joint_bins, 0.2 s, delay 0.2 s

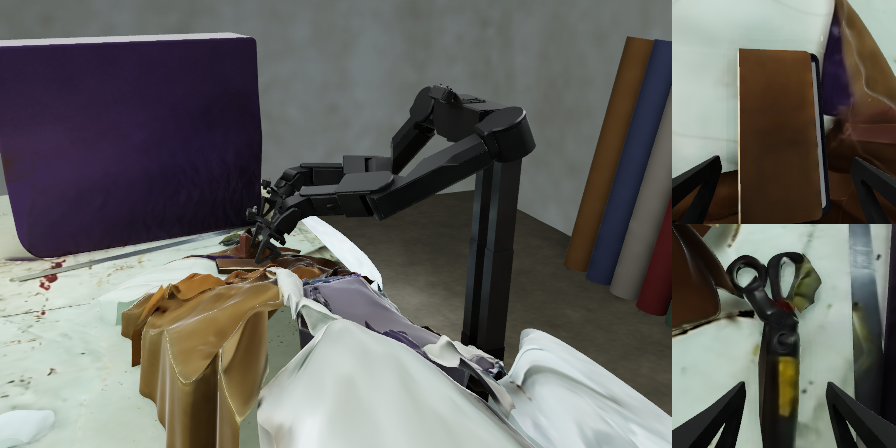R joints -21 38 -4 -63 -33 41 47, 506 -445 57, 64 25 -73, 37 -93 1, 61. L joints 64 11 -85 41 84 44 -27, 630 -108 76, 63 -14 -76, -13 -99 8, 99. Camera 1047 1677 831, -33 -88 -34, -94 35 0

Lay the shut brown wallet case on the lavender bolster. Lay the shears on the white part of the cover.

126 126 131 133 134 126 123 156 128 130 128 123 128 125 129 255
